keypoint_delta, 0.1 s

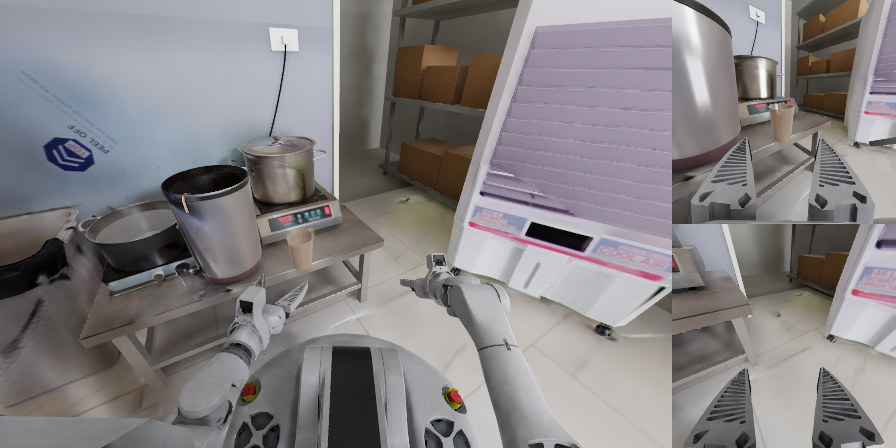R 294 638 620, 5 65 75, 100 -2 -5, 118. L -148 517 503, 18 18 97, 98 0 -18, 119. Base. Camera 615, 0 54 84, 100 0 0

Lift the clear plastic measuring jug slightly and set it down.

R500500500496500500504500500 L500500500500500500500500500 B505509489
